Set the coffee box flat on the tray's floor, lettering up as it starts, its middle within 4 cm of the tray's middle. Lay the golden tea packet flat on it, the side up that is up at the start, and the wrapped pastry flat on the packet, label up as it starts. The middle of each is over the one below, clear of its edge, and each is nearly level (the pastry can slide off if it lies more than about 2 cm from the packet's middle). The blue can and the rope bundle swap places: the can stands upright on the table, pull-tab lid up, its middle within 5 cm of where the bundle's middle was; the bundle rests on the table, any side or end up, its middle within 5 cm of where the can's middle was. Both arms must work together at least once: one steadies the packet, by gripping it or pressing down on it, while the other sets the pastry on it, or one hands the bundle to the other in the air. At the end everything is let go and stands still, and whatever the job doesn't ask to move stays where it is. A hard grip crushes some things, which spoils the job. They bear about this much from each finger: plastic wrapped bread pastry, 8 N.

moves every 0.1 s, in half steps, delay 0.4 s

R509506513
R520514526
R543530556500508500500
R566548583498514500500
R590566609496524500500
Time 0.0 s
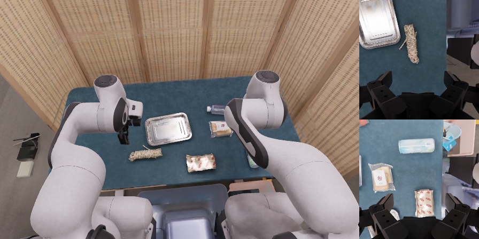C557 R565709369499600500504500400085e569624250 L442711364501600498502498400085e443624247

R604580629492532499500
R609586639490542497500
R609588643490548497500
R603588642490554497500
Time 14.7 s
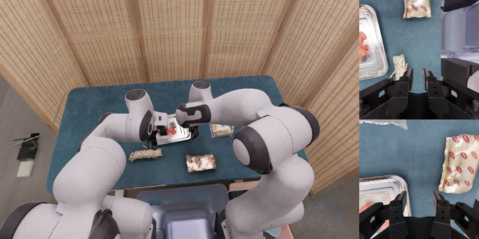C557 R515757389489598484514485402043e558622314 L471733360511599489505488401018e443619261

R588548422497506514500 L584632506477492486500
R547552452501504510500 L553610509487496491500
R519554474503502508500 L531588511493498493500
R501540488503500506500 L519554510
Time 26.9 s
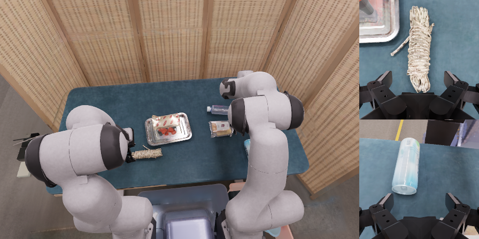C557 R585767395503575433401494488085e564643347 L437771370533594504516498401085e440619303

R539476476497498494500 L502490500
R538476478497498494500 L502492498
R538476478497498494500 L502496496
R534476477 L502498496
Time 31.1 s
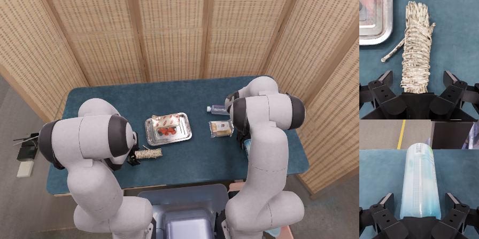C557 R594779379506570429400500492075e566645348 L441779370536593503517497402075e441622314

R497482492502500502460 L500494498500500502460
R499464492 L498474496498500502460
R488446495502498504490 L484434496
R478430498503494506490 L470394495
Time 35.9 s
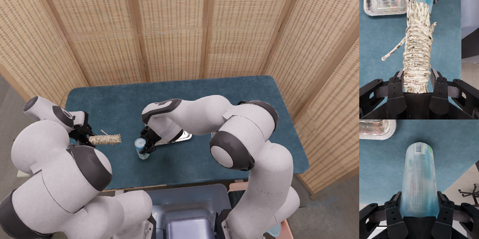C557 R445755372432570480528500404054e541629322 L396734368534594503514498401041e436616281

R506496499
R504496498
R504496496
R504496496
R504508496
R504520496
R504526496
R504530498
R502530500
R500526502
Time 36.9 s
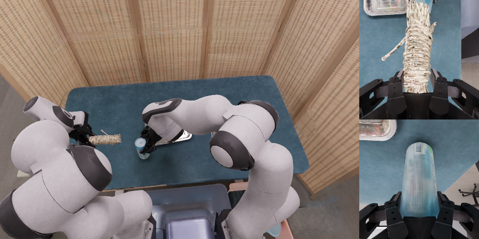C557 R446755372431570480528500404054e541629322 L396734368534594503514498401041e436616281

R498522502500502500531
R498518504500504500531
R498516504502504500531
R498516504502502500523
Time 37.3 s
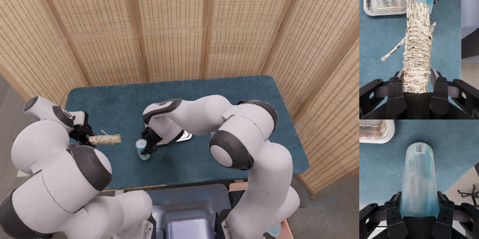C557 R447756372432570479529500404054e541630322 L396734368534594503514498401041e436616281

R511504507502502498510
R523490510
R555458517
R582428522
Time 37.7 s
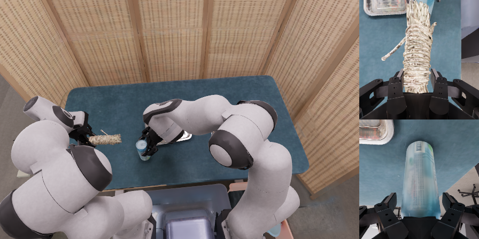C557 R446757372431570480528500404080e541630323 L396734368534594503514498401041e436616281

R619400517501504486500 L518500502
R644386512501508472500 L536498503
R657382499504516456500 L580494508
R658382487505520448500 L617490511
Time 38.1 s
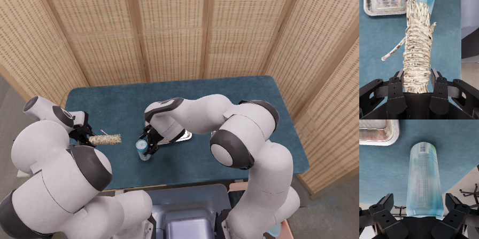C557 R448754374430569481527501404085e543629321 L396734368534594503514498401041e436616280

R655390481507522446485 L655484515504502498490
R653398478507522446485 L677480515506502499490
R642416483506520454486 L686480514506502497490
R630432488504518462500 L688480512506500497490
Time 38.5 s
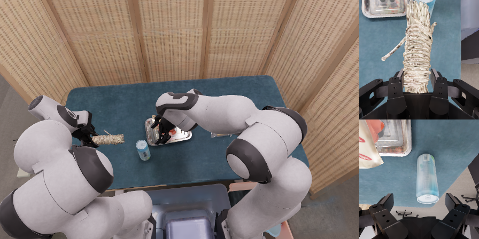C557 R466739381438577486524501403085e553621308 L401734369534594502514497401041e437616279

R603454492502512474500 L684480512504500496490
R583472494500510482500 L682482513504500496490
R555492493499506486500 L677482515504502496490
R537504493499506488500 L673484515503502494490
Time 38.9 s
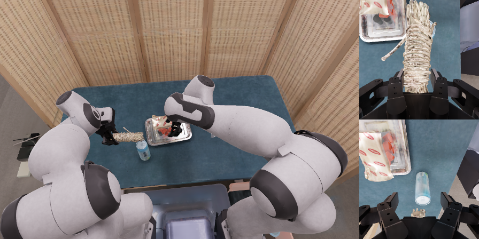C557 R486722380456590494515501401070e562616288 L426733372533595501512497401041e441617272

R523510492499504490500 L653486513
R519512492499504490500 L633488513
R517510492499504490500 L599490514
R517510494499504490500 L575490515
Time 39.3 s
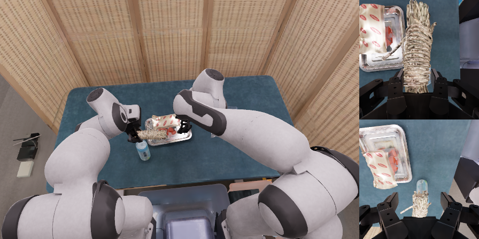C557 R495715380461592496513501401070e565616280 L454731374532595502511498401041e444618266

R513506493499504492500 L547492517
R509502495 L529494517
R505500494 L519494516499498494490
R500498496 L517496516499498494490
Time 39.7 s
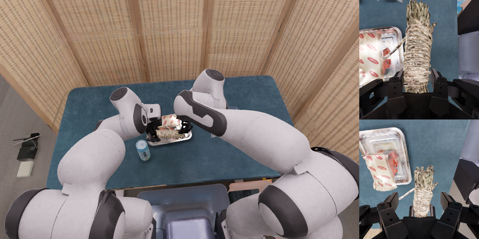C557 R497716380463593496512501401070e565616280 L473730374532595502510499400041e444618266

L517496514499500494490
L515498513
L511502509
L507504507
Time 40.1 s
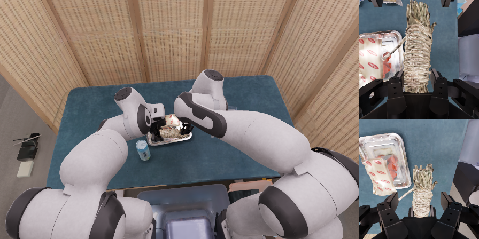C557 R498717380465594496511500401070e565616279 L475729374532595503510500401041e444618266

L504506502
hold
hold
hold
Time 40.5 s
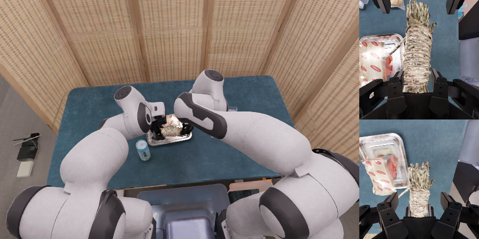C557 R498716379466594496511500401070e566617279 L477728376534594503511499401041e444618267

L498496498
L498496498
L498496498
L498496498
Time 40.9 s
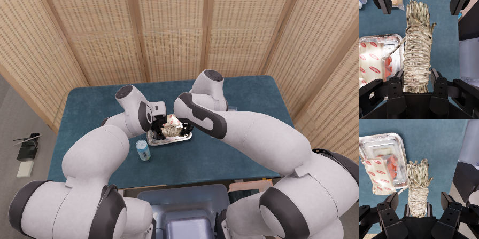C557 R498716379466594496511500401070e566617279 L478729376534594502511498401041e444617269

L498496498
L498496498
R494516501 L498496496
R490532501 L498496496
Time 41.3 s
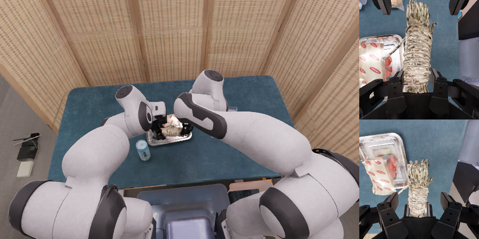C557 R498716379466594496511500401070e565617279 L478729377534594502510499401041e444617269

R480554500 L498496496
R470574503 L498496496
R467576505 L498496496
R467568507 L498496496
R473546509499502506460 L498498496
R479524510499502506460 L498498496
R483510510501502508460 L496500496
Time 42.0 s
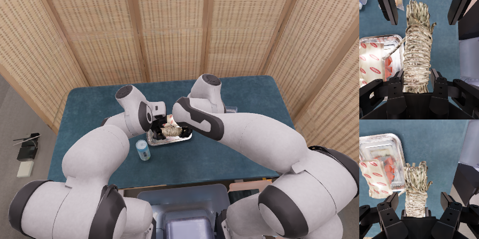C557 R497722378467594496511500401070e565616281 L478729377534594502510499401041e444617269

R483504506499502508460
R483506506499502508460
R483506506499502508460
R485506505499502506460 L498500502502498500540
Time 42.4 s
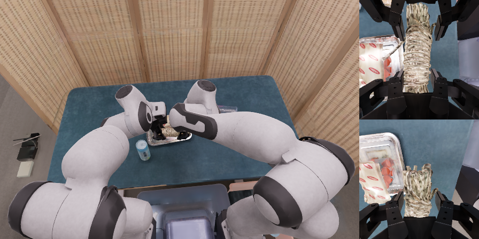C557 R495729378468595496511500401050e563616285 L478729376535594502510498400040e444617269

R487506505 L502500500500498500540
R490506503 L504500500500498500540
R494504503 L504502500500498500536
R518504504 L490496497500498502524
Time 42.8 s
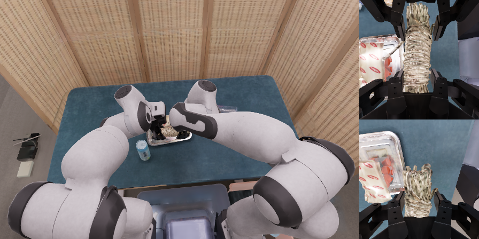C557 R495729378467594496511500401048e563616286 L477729376535594502510499400040e445617268

R540504504 L474490496498500502512
R582514502 L466486495
R621526496 L456482494
R660538489 L479492506497502508500
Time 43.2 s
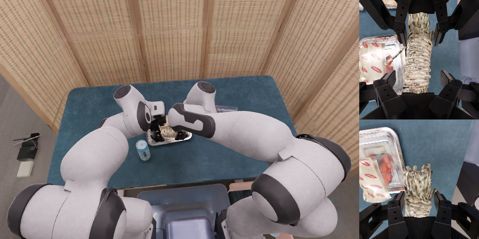C557 R493731378465594496510499400048e562616287 L477728376535594503510499401079e444618267

R683540481 L502504516497504512500
R689538476 L547526533496504518500
R688536472 L586542550494504522500
R684536469 L622562570494504525500
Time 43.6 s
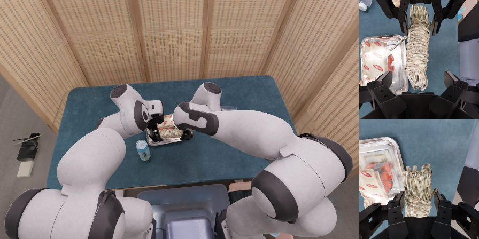C557 R502735379466594495510499401048e563616288 L475725376536593504512500401085e444618266

R682538469 L643580584492506525500
R680542471 L654594593492506525500
R680546471502494496490 L657600597492504523500
R679552473502494496490 L659604600492504519500
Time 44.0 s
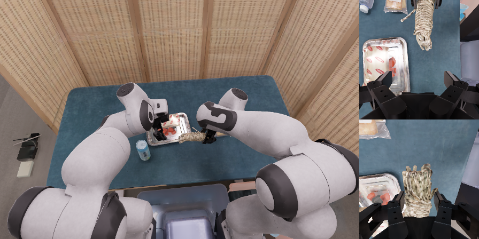C557 R528743379465594495509498400048e566616287 L482725378532595505512501401085e446618268

R677560475500494496490 L661604598492502517500
R677570477498494496490 L662604596492502517500
R677576479496492496490 L662604596493502515500
R668580482494492495490 L664608594493502515500
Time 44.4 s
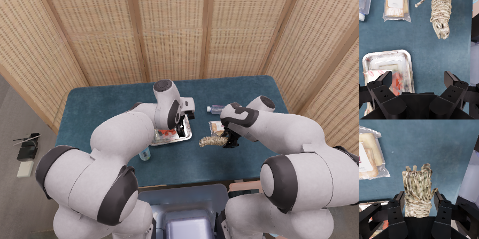C557 R555750376464593498508501400048e570616287 L503733386520598504510502401085e451617287

R662582489494492495490 L660612592492502517500
R631584494494492497490 L644618588494502520500
R601584498496494498490 L634620587494502520500
R558576502496494500490 L603620578496502518500
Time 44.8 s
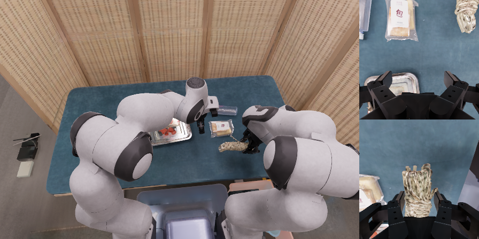C557 R580760373464593500507503400048e574617296 L526743396512599502510501400085e458623312

R530564505 L578618570498500516500
R512538505 L541606556499500512500
R503516508 L516596544501500510500
R499500510 L499570534501500510500
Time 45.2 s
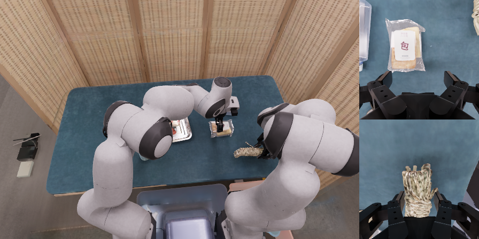C557 R599772371465594498509501400048e578621311 L548755404506600499508499400085e469637330

R499494508 L491550527503500508500
R499494508 L492536523503500508500
R500494504 L492530521503500508500
R498496502 L492530519503500508500
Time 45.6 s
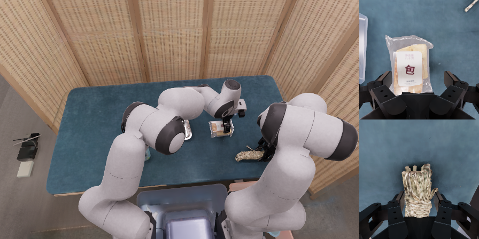C557 R602779371466594495510499400048e579625321 L557766409504600498508497400085e477648338

R498496500 L490532517503500508500
R498496498 L494532516501500506500
R498496498 L497528510
R498496498 L501518508
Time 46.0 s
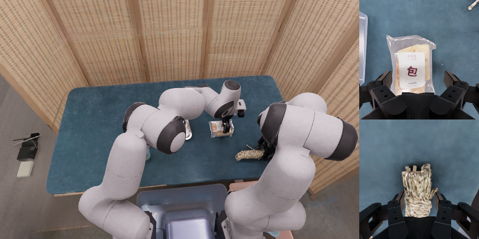C557 R602779372466594496511500401047e579625321 L557767410504600498508498400085e478650339

R498496498 L502506504
L502496502
L500490500
L498490498
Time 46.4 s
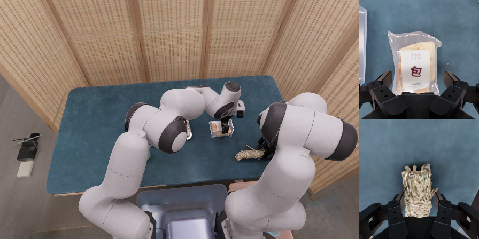C557 R602779372466594496511500401047e579625321 L555771411501600499509499400085e479652340

L496492496
L495494493
L495496493
L495496493
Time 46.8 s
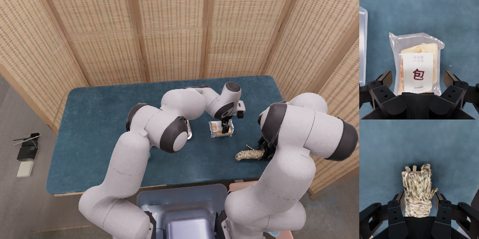C557 R602778372465594496511500401047e579625321 L556772412501600499509499400085e479654341

L495496493
L495496493
R498508500 L494500495500496502500
R498518500 L494504499500492500500
R500518498 L494508499500494500500
R502520498 L496512500
R504520496498502500538 L498514500
R504520496498502498538 L500514500
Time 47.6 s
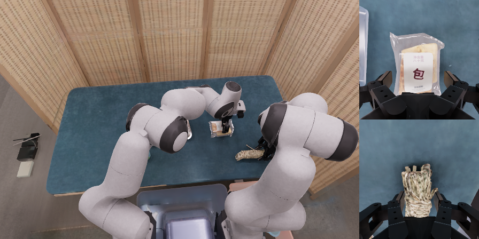C557 R602778372465594496511500401047e579625321 L556772412500600499510499400085e479653341

R502520496498502498538 L502516502
R502520496498500498530 L502518502
R510504497498500498516 L504520504
R518484500 L504522504
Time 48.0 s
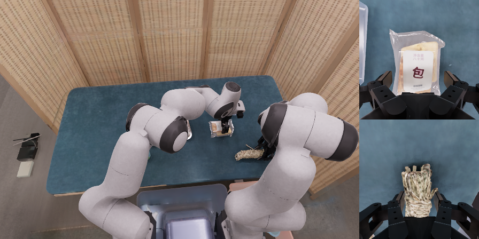C557 R601778372465593497511501401051e579625321 L555772412500600498511498401085e479653341

R532444503 L506522505
R544408506 L507524507
R550374503 L509530507
R550352503 L511534509
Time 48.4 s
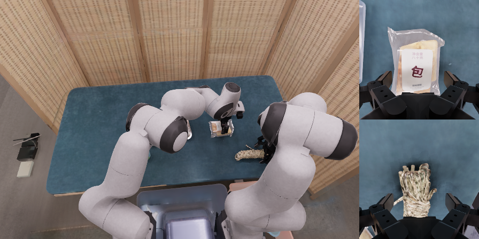C557 R601779372464593496511500401085e579625321 L555773412499600498511498401085e479653341

R544354498 L511542509
R539364494 L513546509
R529394491 L513542509
R523420488 L513538507
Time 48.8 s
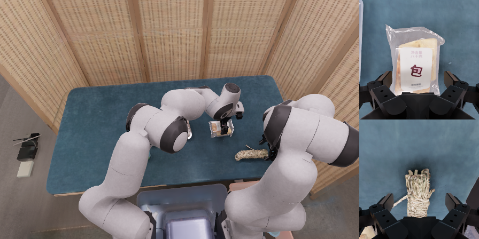C557 R607771373465594496512500401085e580623315 L554774411499600498511498401085e479653341

R515452485494502497500 L513530509502500496490
R509474485492502497500 L513524509502500496490
R506486482492502495500 L511518511502500496491
R506490482492502495500 L509514509
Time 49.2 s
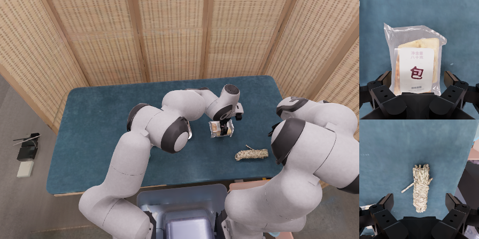C557 R612753375464593499512503401085e579618302 L554777411499600498512498401085e480655342

R506490484492502495500 L507510509
R506490484492502495500 L507510507
R503490486494502497500 L505508507
R501490492 L504506504
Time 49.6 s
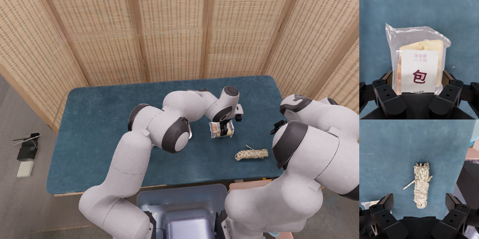C557 R613749375464593499512504401085e579618299 L555779411500600498512498401075e480656342

R498490498 L502506502
R498494500 L500504502
hold
hold
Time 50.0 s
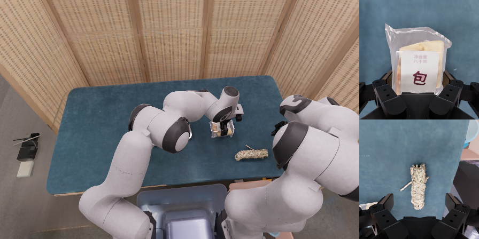C557 R614749373465594496511500401085e579618298 L555779412501600499512499401075e480656342

R498504500
R498504498
R500504498 L498482500
R500504498 L498464500
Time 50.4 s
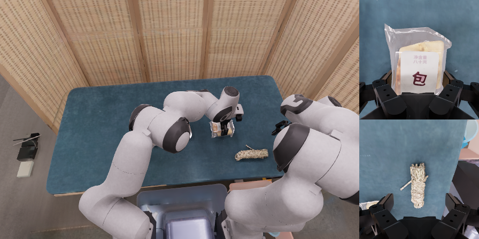C557 R614748373465594497511500401085e579618297 L556780412501600499512499401075e481657343

R500504498 L484426500
R500504498 L470388499
R500504498 L426358495500498502500
L383340487498496504500
L344344475494496503500
L319358461492496501500
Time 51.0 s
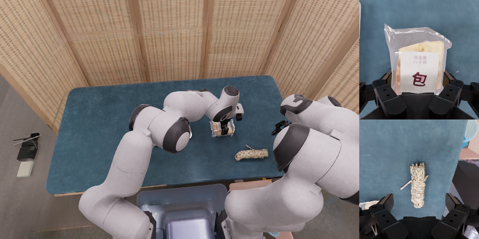C557 R614748373465594496511500401085e579618297 L556779413501600500512500401075e480656342

L308380449490496499500
L307396441490494499500
L309412438490494499500
L313420438490494497500
